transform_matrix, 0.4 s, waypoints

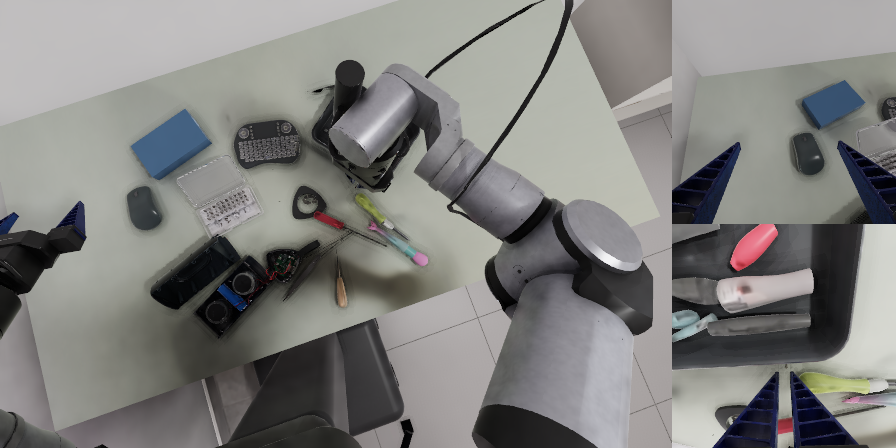R 354 -289 29, 0 1 -100, -83 -56 0, 13. L 435 211 195, 79 -14 -60, -16 -99 2, 103. Camera 214 -191 702, 11 -4 -99, -33 -94 0
right matrix: 0.562 -0.827 0.001 0.354 -0.827 -0.562 0.005 -0.289 -0.003 -0.004 -1.000 0.029; gripper: 0.013
left matrix: 0.597 -0.164 0.786 0.435 -0.084 -0.986 -0.142 0.211 0.798 0.018 -0.602 0.195; gripper: 0.103

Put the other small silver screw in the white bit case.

right matrix: 0.558 -0.830 -0.004 0.353 -0.830 -0.558 0.003 -0.290 -0.005 0.002 -1.000 0.011; gripper: 0.014
